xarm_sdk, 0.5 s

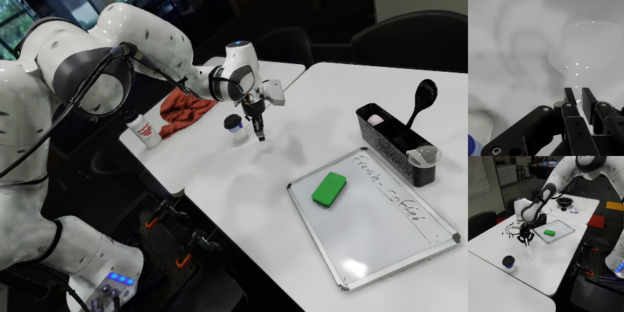R 616 30 90, -13 12 -98, -69 -72 0, 15. Camera 215 -632 684, 29 73 -62, 66 -62 -42
arm.set_servo_cartesian([616.1, 30.1, 89.8, 180.0, 10.0, -43.6])
arm.set_gripper_position(144)

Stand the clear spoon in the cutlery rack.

arm.set_servo_cartesian([633.1, -28.8, 161.3, 177.3, -3.4, -45.2])
arm.set_gripper_position(3)
